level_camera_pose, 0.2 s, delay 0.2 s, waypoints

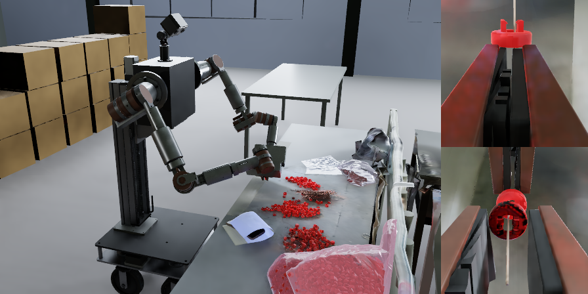R 196 762 1704, 17 70 70, 97 0 -24, 12. L 209 779 1753, -17 71 -69, -97 0 24, 1. Base. Head 0 50. Camera 866, 0 34 94, 100 0 0
R549690676517570570597500476012 L552695688483571431403500524001 B500500500 E500500

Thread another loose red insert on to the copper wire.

R549690676517570570597500476020 L552695688483571431403500524000
